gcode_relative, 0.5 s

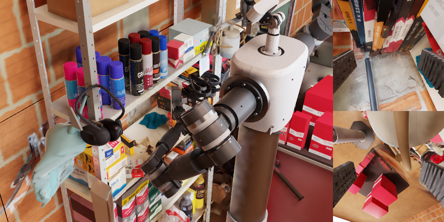R 338 -504 484, -2 0 -100, 65 -76 -1, 80. L 525 -169 189, 61 -73 -31, -19 25 -95, 79. Camera -511 1331 1360, 48 -67 -57, -81 -59 0

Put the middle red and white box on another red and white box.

T2 G91 G1 X-102.8 Y37.2 Z-11.4 A-7.0 B-6.1 C8.9 S61.6
